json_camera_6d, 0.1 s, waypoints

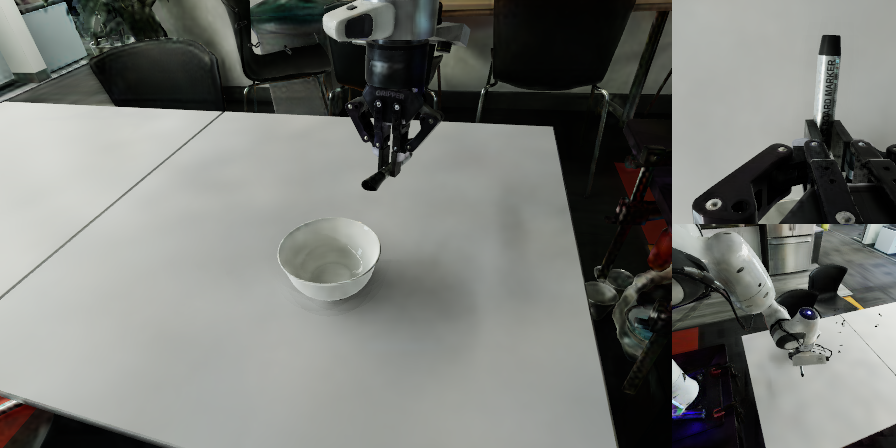R 76 -83 597, 1 83 56, 85 28 -44, 15. Camera 405, -8 -79 -61
{"arm": {"position": [0.076, -0.083, 0.597], "rotation": [0.525, -0.479, 0.704, 0.851, 0.281, -0.443], "gripper": 0.015}}

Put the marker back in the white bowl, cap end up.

{"arm": {"position": [0.028, -0.091, 0.495], "rotation": [0.502, -0.239, 0.831, 0.859, 0.255, -0.445], "gripper": 0.001}}
